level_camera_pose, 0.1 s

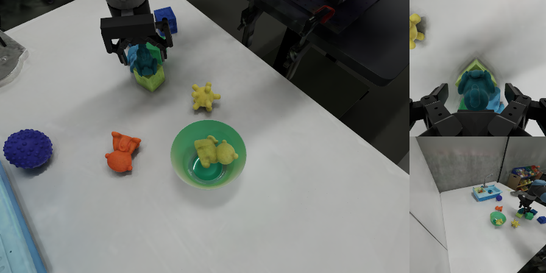R -140 442 433, 0 100 0, -99 0 -15, 82. Camera 533, 1 89 45, 100 -1 0
R465611358500600500401500485082

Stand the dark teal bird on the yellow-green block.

R465600358500600500401500485082
